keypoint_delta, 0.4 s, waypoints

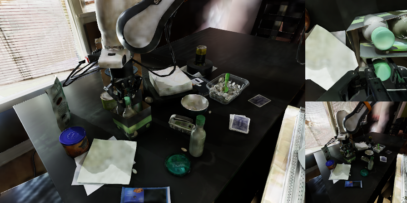R -109 390 517, 0 100 -4, 79 2 61, 26. Camera 540, -3 60 80, 100 5 0

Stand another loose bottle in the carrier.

R500500495520501525479499493
